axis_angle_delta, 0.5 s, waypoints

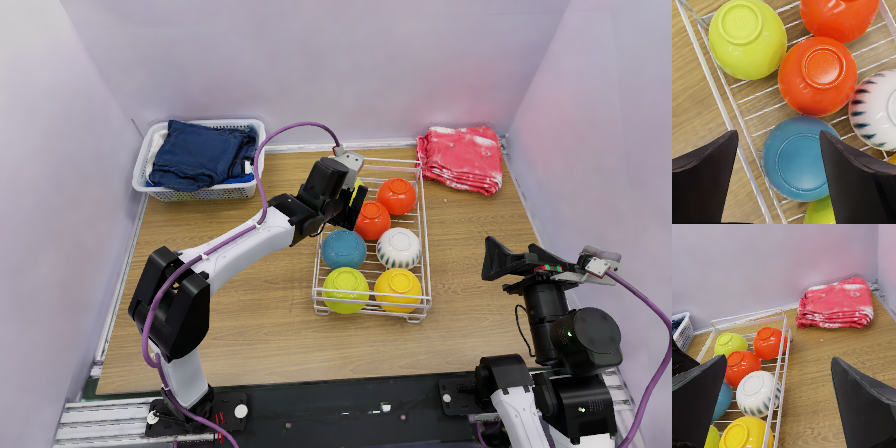R 187 -305 327, 99 -8 13, -4 -95 -30, 85. L 396 -19 177, 69 -40 -60, -51 -86 -2, 68. Camera -134 25 896, 56 -3 -83, -6 -100 0

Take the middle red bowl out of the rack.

left position: 3.9 -6.3 -1.9; rotation: 0.33 0.51 -0.79 11.4; gripper: 6.8
